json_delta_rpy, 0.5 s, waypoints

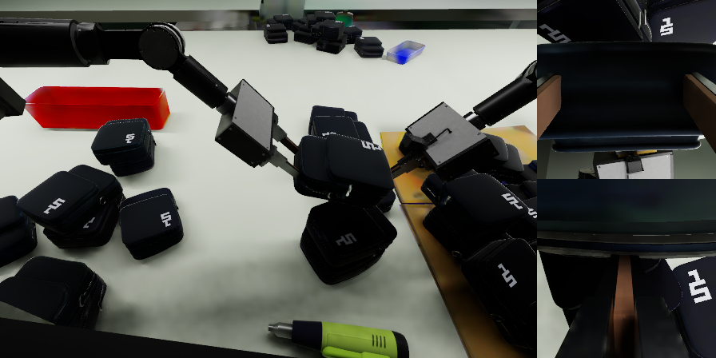R 524 -197 222, -15 65 -74, 99 9 -13, 0. L 510 0 265, 5 -71 -71, 100 6 0, 61. Base. Head 6 47. Camera 132 8 612, 68 8 -73, 11 -99 0

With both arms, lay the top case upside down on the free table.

{"right": {"position": {"x": 6.6, "y": 4.6, "z": 7.8}, "rotation": {"roll": 2.4, "pitch": 0.7, "yaw": -1.1}}, "left": {"position": {"x": 11.3, "y": 0.9, "z": 10.5}, "rotation": {"roll": -3.0, "pitch": -0.2, "yaw": -1.3}, "grip": 0.82}, "base": {"forward": 0.0, "left": 0.0, "turn_left": 0.2}, "head": {"pan": -0.2, "tilt": -0.2}}
